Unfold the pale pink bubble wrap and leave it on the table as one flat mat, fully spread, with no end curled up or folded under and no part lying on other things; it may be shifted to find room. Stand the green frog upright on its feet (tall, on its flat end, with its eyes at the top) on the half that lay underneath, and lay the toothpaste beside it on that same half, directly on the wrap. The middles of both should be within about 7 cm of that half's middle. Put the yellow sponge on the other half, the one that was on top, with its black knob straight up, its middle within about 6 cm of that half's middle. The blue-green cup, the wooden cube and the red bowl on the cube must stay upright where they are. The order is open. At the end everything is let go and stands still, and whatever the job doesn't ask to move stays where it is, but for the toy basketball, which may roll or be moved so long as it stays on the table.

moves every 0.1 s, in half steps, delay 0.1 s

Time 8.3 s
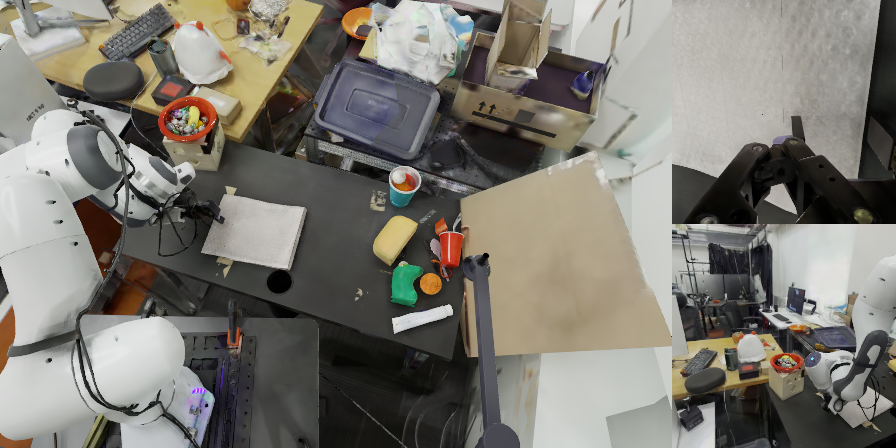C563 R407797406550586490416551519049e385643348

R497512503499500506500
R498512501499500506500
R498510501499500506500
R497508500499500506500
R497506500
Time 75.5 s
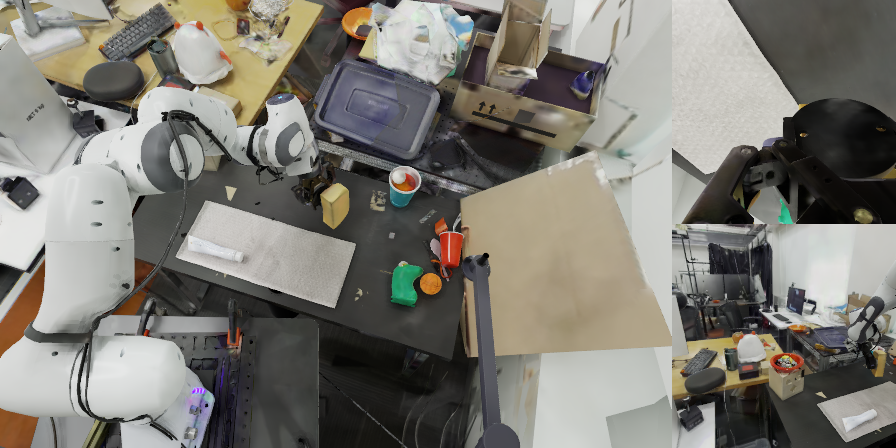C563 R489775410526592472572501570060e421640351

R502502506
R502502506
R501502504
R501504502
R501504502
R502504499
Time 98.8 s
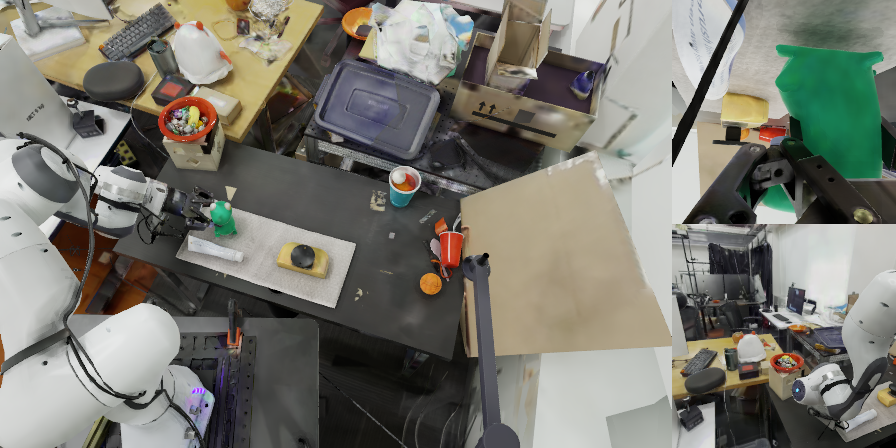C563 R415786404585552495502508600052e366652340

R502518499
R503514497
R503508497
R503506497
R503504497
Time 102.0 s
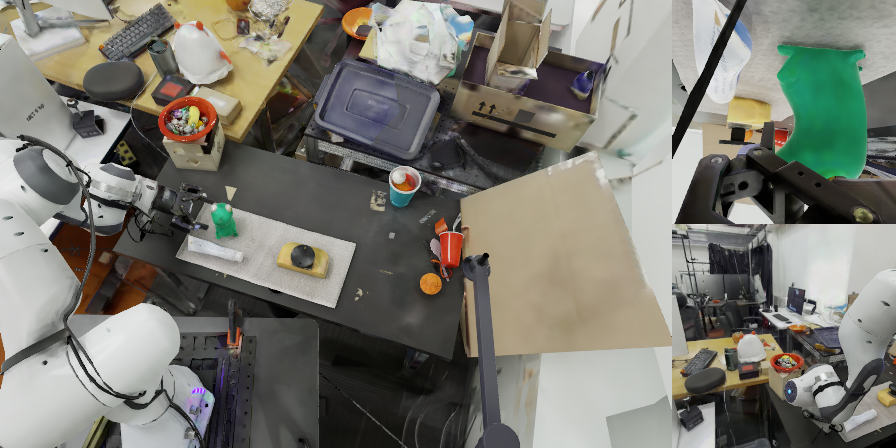C563 R406784404585552493503509600086e365652339

R433392506
R458416503
R480448498
R500482490
R509502485
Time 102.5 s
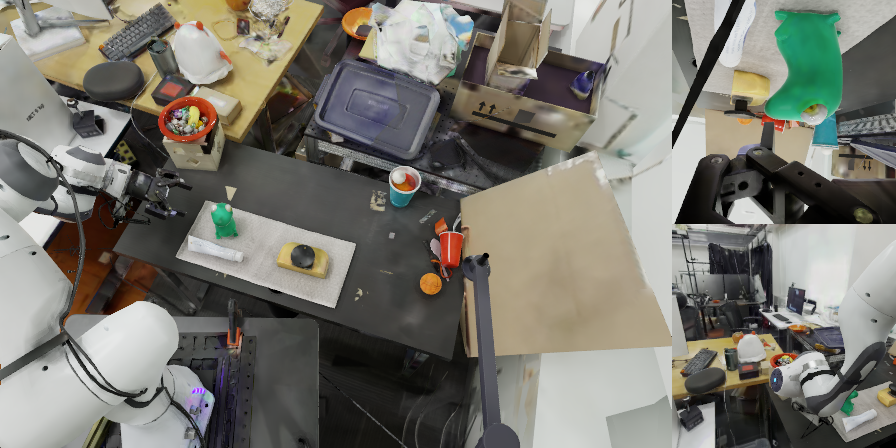C563 R395769407585552493503509600086e362644336

R510510487
R505508491
R502506496
R498504501
R495504504
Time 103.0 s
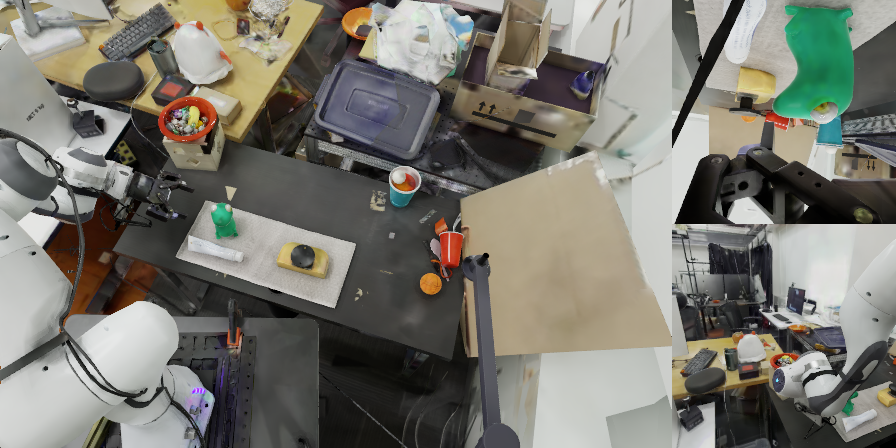C563 R397769405585551492503510599086e363643336

R495504504
R495502504
hold
hold
hold
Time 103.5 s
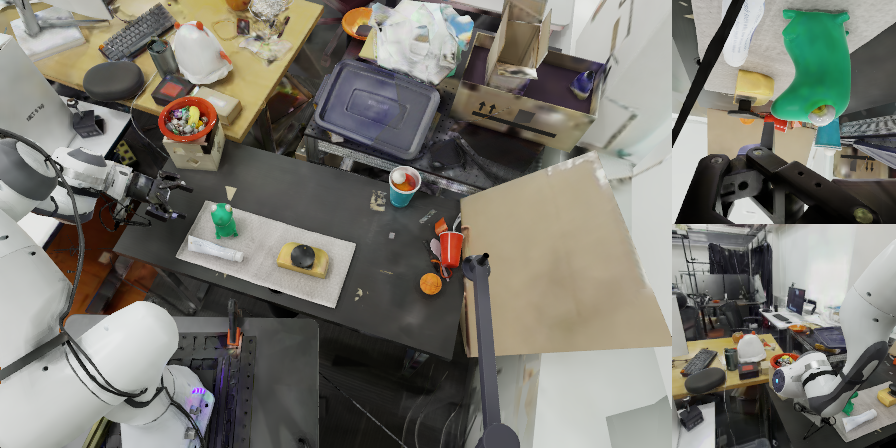C563 R396769405585552493503510599086e362643335

hold
hold
hold
hold
hold
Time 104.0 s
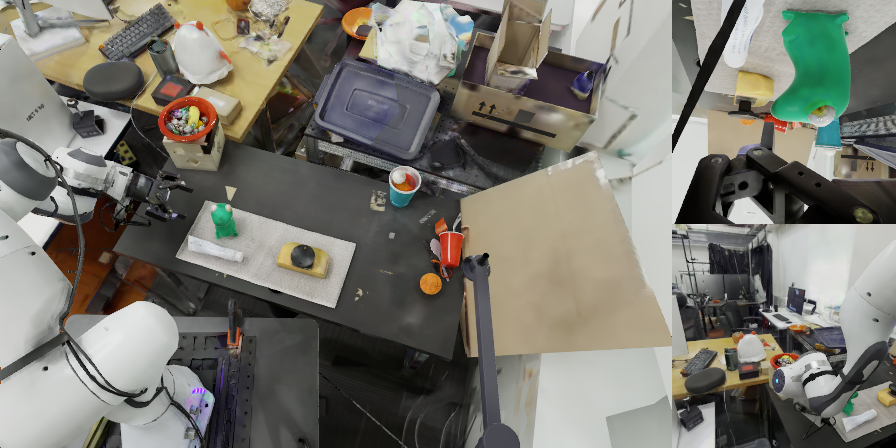C563 R396769405585552493503509600086e362643335

hold
hold
hold
hold
hold
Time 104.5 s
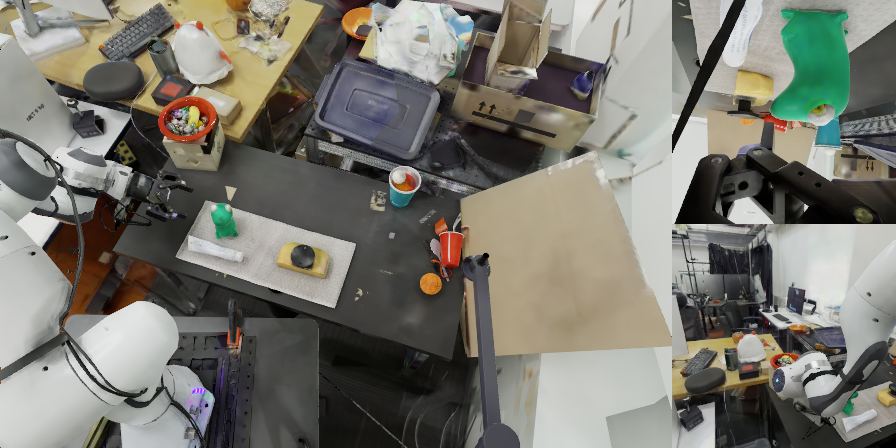C563 R396769405585552493503509600086e362643335

hold
hold
hold
hold
hold
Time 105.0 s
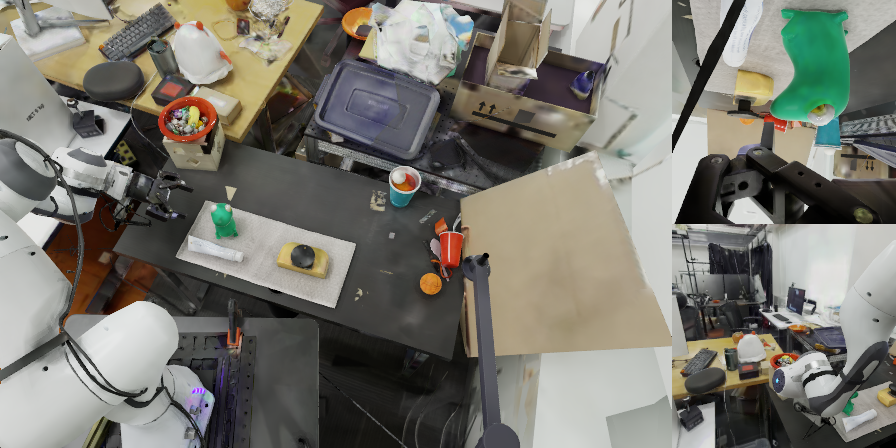C563 R396769405585552493503509600086e362643335

done
